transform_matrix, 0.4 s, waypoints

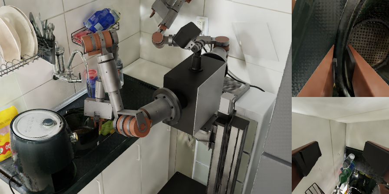R 472 -420 362, 59 -2 -81, -81 1 -59, 72. L 313 326 61, -10 29 -95, 91 42 4, 11. Camera -672 1269 1168, 48 -67 -56, -81 -59 0
right matrix: -0.014 -0.810 0.587 0.472 -1.000 0.005 -0.016 -0.420 0.010 -0.587 -0.809 0.362; gripper: 0.072
left matrix: -0.412 0.906 -0.097 0.313 0.858 0.422 0.292 0.326 0.305 0.037 -0.952 0.061; gripper: 0.011

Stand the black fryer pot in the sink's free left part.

right matrix: -0.013 -0.811 0.585 0.472 -1.000 0.006 -0.015 -0.421 0.009 -0.585 -0.811 0.362
left matrix: -0.553 0.828 -0.090 0.331 0.803 0.559 0.205 0.316 0.221 0.041 -0.975 -0.029; gripper: 0.000
